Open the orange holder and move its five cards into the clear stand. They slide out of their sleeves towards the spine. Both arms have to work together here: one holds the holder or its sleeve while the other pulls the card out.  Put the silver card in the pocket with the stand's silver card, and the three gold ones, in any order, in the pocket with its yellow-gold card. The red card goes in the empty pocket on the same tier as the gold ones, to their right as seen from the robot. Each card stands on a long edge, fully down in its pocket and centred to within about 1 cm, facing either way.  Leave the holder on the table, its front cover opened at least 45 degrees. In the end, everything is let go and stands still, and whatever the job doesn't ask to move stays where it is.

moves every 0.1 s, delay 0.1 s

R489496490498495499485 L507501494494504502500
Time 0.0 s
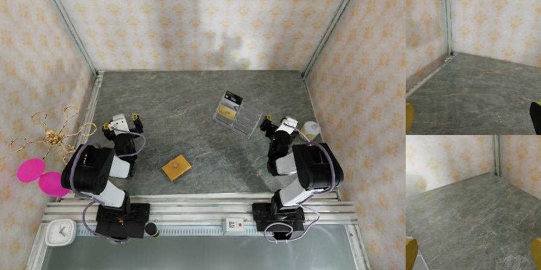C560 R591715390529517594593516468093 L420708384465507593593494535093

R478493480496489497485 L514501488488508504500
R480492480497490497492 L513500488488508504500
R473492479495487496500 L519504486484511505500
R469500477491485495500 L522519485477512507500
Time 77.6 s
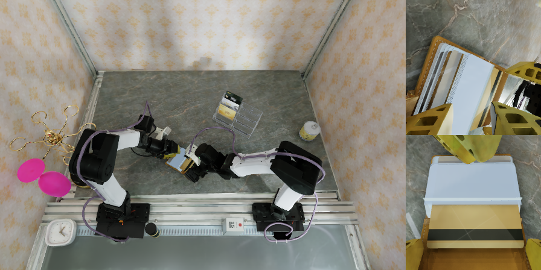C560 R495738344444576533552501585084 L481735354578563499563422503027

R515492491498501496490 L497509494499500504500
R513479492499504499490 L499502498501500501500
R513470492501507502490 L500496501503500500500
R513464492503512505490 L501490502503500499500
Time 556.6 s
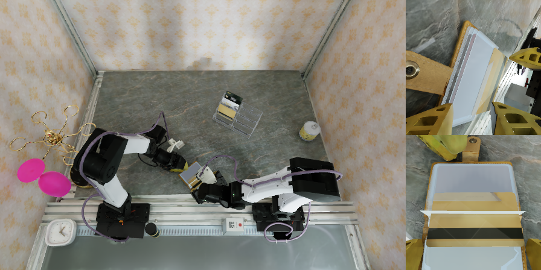C560 R506738324456573552575499566084 L489736336578557475555418484027

L491493504504515509500
L493491500501513506500
R499500499502500503500 L495488496499510502500
R499500499503499504500 L497488493498507500500
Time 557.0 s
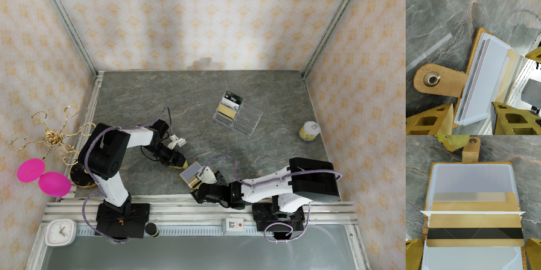C560 R506738325456573553575498566084 L487738339568567471561426473027

R499499499505500505500 L500487495497504498500
R500499498506499507500 L503487498498502496500
R499498499508499508500 L505487500498501495500
R499497499509499509500 L506488501498501495500
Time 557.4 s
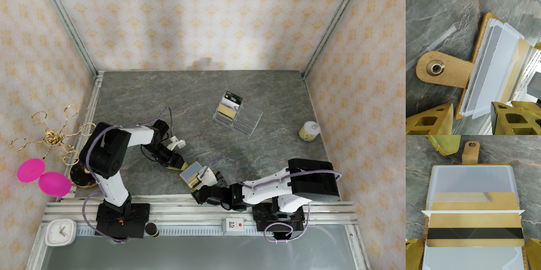C560 R506738324454569556576498566084 L485739337565569467563427471027

R498496500507500508500 L506487501498501495500
R497496500505500506500 L506486501498500495500
R497496501503499504500 L506485502499500495500
R498497500502499503500 L506485502499500495500
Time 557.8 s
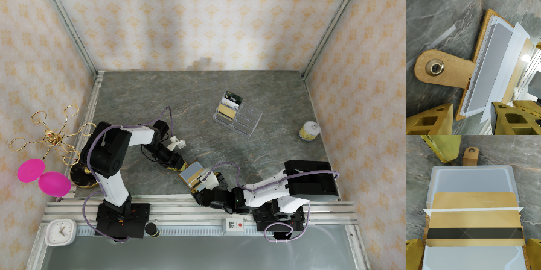C560 R506738324451563560576498565084 L485740337565569467563427472027

R499498499502498503500 L506485502499500495500
R499498499501498502500 L506486501499500495500
R498498499 L505488500499500495500
R498498499 L504490499499500496500
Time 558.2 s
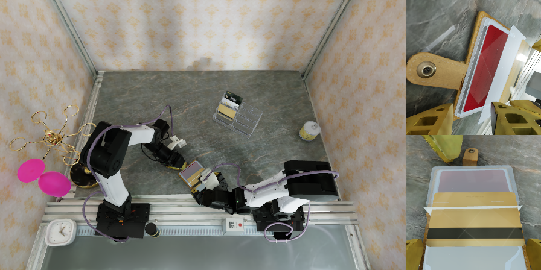C560 R506738325450562560576498565084 L486738338565568466562427472027

R499498499 L503492500500500497500
R499499499 L502494501
L501496502
L500497502
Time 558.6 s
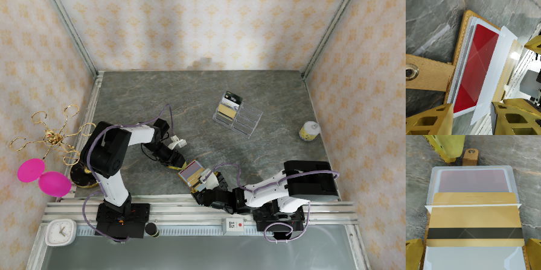C560 R506737325449561560575498566084 L487737337567566465560425473027

L500498502
hold
hold
hold
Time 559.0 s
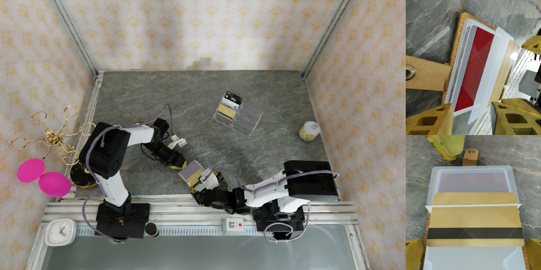C560 R506737325449561560575498566084 L487736337567565466559424472027

hold
L504501497
L508501493
L512502489501500502500
L515504486
L516507484500499504500
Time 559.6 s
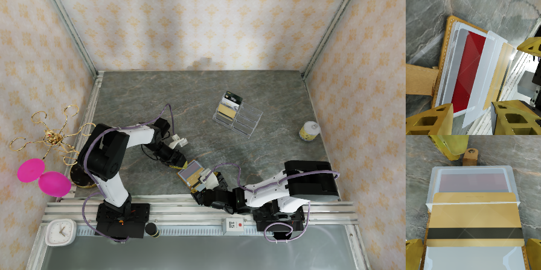C560 R506737324449561560575499566084 L489735337568566467559425471027

L516510485500498504500
L513511489500498504500
L509512493500498503500
R501500500 L503514496500498504500
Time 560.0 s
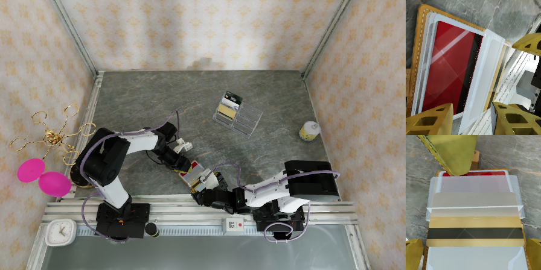C560 R506737324448561560575499566084 L493735332566567466560426470027

R501500500 L499516496500498505500
R503500498 L498515496500498504500
R505500496 L498514496500499504500
R507500494 L499512496500499504500
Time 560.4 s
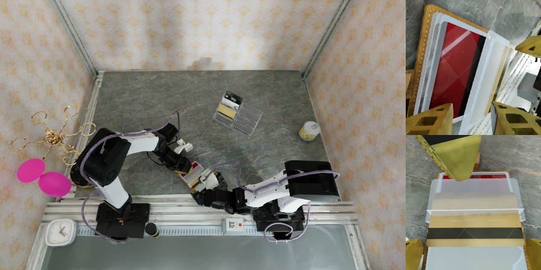C560 R505737324448561559575499567084 L493736332566568467561426471027

R510501494 L499511497500499504500
R510501495 L499511497500499504500
R510501495 L499511498500500503500
R510501496501503500500 L499510498
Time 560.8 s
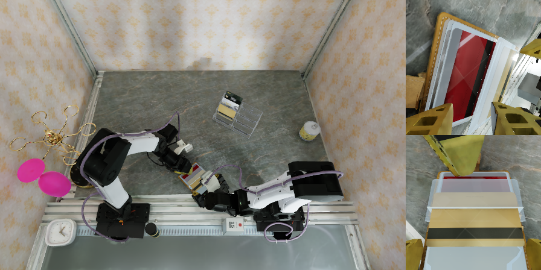C560 R507737321447562558573499568084 L493737331565568466562427472027

R511501496501503500500 L499508500
R509499498501503501500 L499508500
R507498500501504501500 L498508500
R505498503501504501500 L497508500
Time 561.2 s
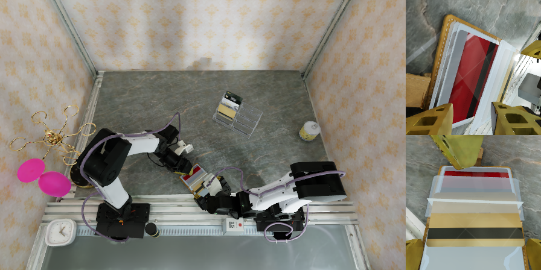C560 R509737319447562558573499568084 L494737331565568467562427472027

R504498503502504501500 L497507500
R503498504502504501500 L497507500
R503498504502504501500 L497507500
R503498504502503501500 L498506500
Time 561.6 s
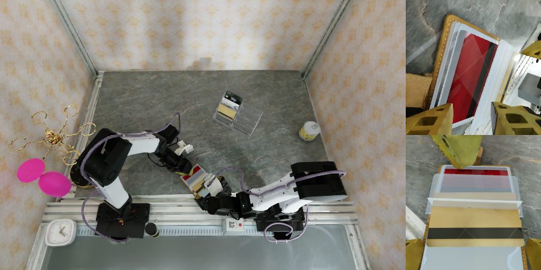C560 R509737319447562558573499568084 L494737331566568467562426472027

R502498504502503501500 L497506500
R502498503 L497506500
R502498503 L497506500
R501499502 L497506500500500503500
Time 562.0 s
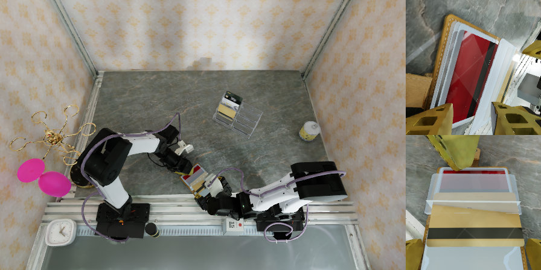C560 R509737319448561559575499567084 L494737331566567466561426472027

R501499502 L496506500500500503500
R501499502 L496506500500500503500
R501500502 L496506500500500503500
R501500502 L496506500500500503500
R501500502 L496506500500500503500
L496506500500500503500
L496506500500500503500
L496506500500500503500
L496506499500500503500
L496506499500500503500
L496506499500500503500
L494509500500499504500
L492511501500499505500
L491512503501498506500
L489513505501498507500
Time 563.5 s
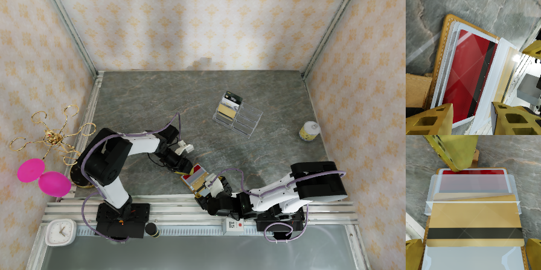C560 R510737320448561560575499566084 L494737331567567467561426472027

L487513507502499507500
L486513510502499507500
R499500501 L483513513502499507500
R498500501 L480513517503499508500
R497500502 L477513520504500508500
R496500502 L475513522505500509500
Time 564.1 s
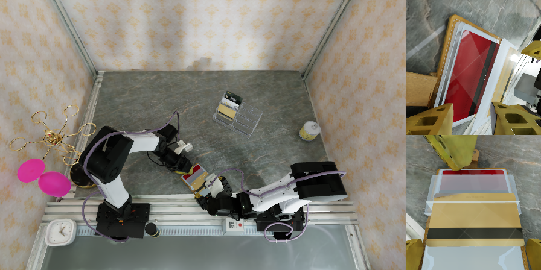C560 R510737320448560560575499566084 L493737332568565465560424475027

R496501501 L478512518505501509500
R495502502 L480511516506501509500
R495503502 L481511514505501508500
R493504498498497499500 L486503512503501504500
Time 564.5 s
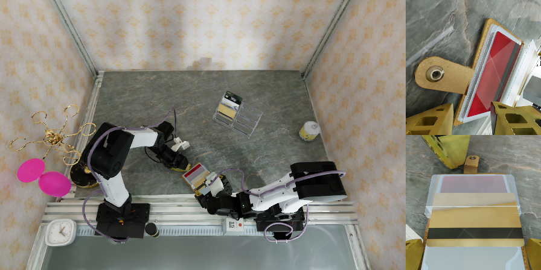C560 R510736322449558564577498563084 L489739336565568467563427473027

R490504496497495499500 L487503511502500504500
R488505497497495499500 L487502510501501504500
R486504498497495500500 L488502509501501503500
R485504498497494500500 L488501508
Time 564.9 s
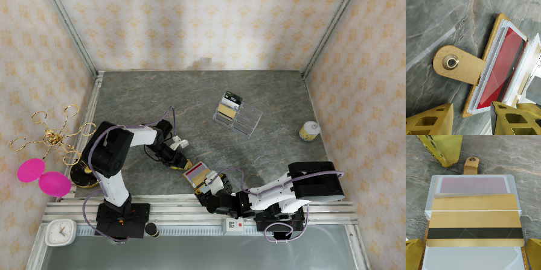C560 R510736324451558565578496562084 L488740338565569468563428472027

R484502496496494501500 L490502507
R486502494496494501500 L491502505
R486502491496493501500 L492501505
R486502491495493500500 L492501505
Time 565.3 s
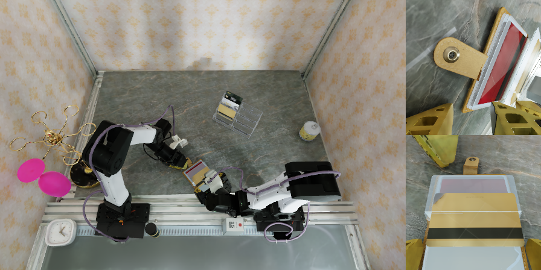C560 R510737325451557566579496561084 L487740339565569468563428472027

R487503491495493500500 L492502505
R488503491495493500500 L492501505
R488503491495494500500 L492501505
R488502491495494501500 L492502505
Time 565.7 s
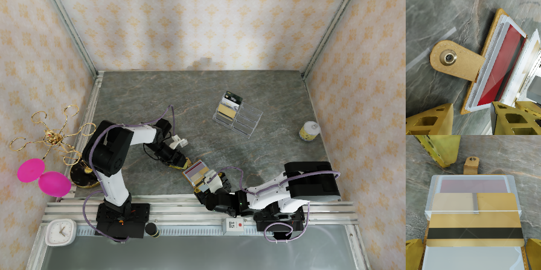C560 R509737325451557566578495562084 L487740339565569467563428472027

R490502492496495501500 L492502505
R494502494497497500500 L492502505
R497501496 L492501505
R499501498 L492501505
